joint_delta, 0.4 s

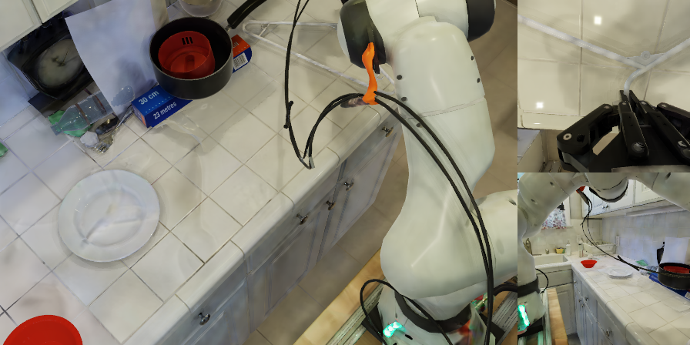R joints -28 51 -20 -79 19 130 34, 538 -496 43, -1 -1 -100, 99 11 -1, 7. Camera 14 410 1077, 33 -35 -87, -73 -69 0

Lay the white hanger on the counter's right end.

R490552501545512513517493
